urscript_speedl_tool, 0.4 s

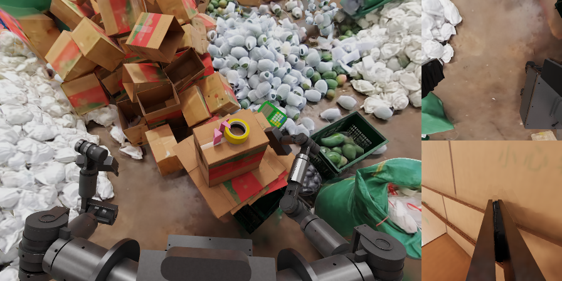R 316 1273 702, -41 83 38, 58 55 -60, 0. L -524 1195 478, -1 100 0, 100 1 -5, 96. Camera 2031, 1 87 49, 100 -1 0

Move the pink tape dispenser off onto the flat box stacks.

speedl(in_tool([-0.036, -0.006, 0.004, 0.00, 0.00, 0.00]), a=5) # right
rq_move(255) # right
speedl(in_tool([0.000, 0.000, 0.000, 0.00, 0.00, 0.00]), a=5) # left
rq_move(0) # left
